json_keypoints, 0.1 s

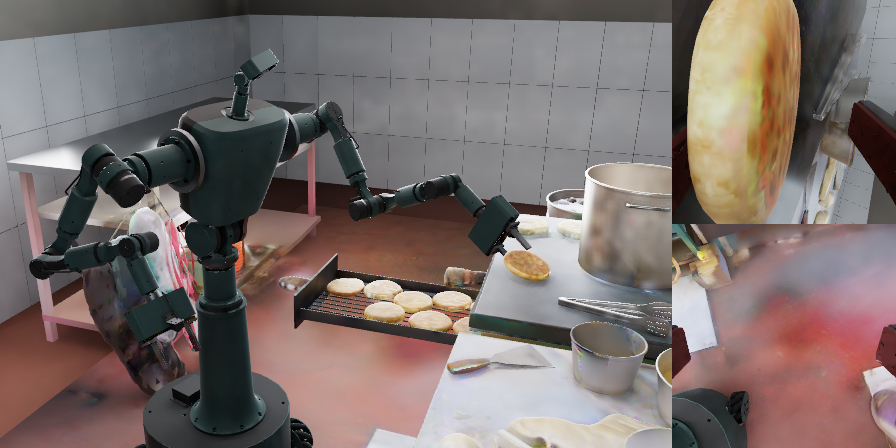R 355 -421 122, 55 0 -84, -3 -100 -1, 86. L 888 277 273, 84 -24 -49, 47 -14 87, 57. Base. Head 20 54. Camera 1460 -1318 950, -55 76 -34, 81 59 0
{"right": {"points": [289.1, -420.6, 222.7, 356.4, -367.9, 123.1, 353.6, -473.8, 121.6]}, "left": {"points": [787.0, 305.4, 331.6, 906.0, 271.6, 307.2, 870.0, 282.1, 239.5]}, "base": [0.0, 0.0, 0.000], "head": [0.350, 0.949]}

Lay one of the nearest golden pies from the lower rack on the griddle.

{"right": {"points": [289.1, -420.5, 222.6, 356.5, -367.9, 123.2, 353.8, -473.8, 121.8]}, "left": {"points": [786.9, 305.4, 331.3, 906.3, 271.5, 307.7, 869.4, 282.2, 238.5]}, "head": [0.348, 0.949]}
